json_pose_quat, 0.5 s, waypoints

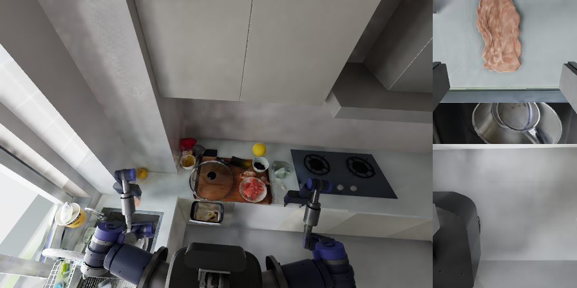R 416 -480 126, 0 0 -100, 0 -100 0, 90. L 404 604 91, 1 5 -100, -4 -100 -5, 71. Camera -87 -4 1311, 64 4 -77, 7 -100 1
{"right": {"position": [0.416, -0.480, 0.126], "rotation": [0.000, 1.000, -0.002, 0.002], "gripper": 0.090}, "left": {"position": [0.404, 0.604, 0.091], "rotation": [0.025, -0.999, 0.022, -0.003], "gripper": 0.071}}

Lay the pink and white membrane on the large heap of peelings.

{"right": {"position": [0.418, -0.480, 0.127]}, "left": {"position": [0.393, 0.616, 0.026], "rotation": [0.029, -0.999, 0.018, 0.001], "gripper": 0.072}}
